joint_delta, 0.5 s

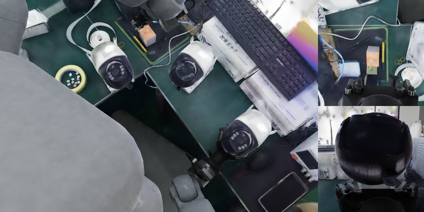R joints -69 47 -29 91 23 37 67, 411 -274 45, 97 -22 -10, -22 -98 0, 89. L joints 124 81 -55 -92 -46 32 41, 495 217 162, 12 32 -94, -94 34 0, 54. Camera 104 -115 1075, 19 13 -97, 57 -82 0

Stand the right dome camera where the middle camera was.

R501503500496501501499460 L500500500500500500500501
